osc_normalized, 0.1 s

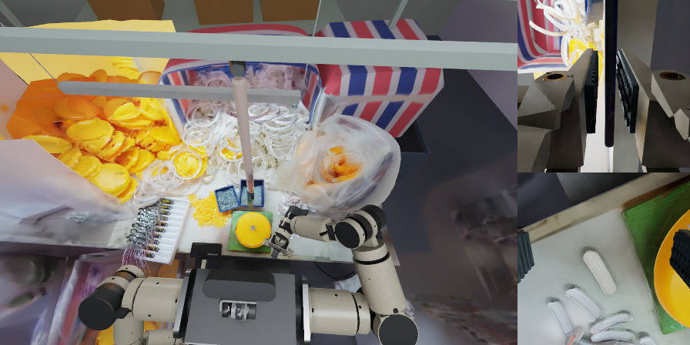R 219 -114 126, -1 0 -100, 38 93 0, 74. L 152 249 8, 100 0 0, 0 0 -100, 11. Camera 33 -43 1219, 48 3 -88, 6 -100 0

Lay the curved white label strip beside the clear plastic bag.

[0.000, 0.000, 0.000, 0.000, 0.000, 0.000, -1.00, -0.001, 0.001, 0.003, 0.000, 0.000, 0.000, 1.00]
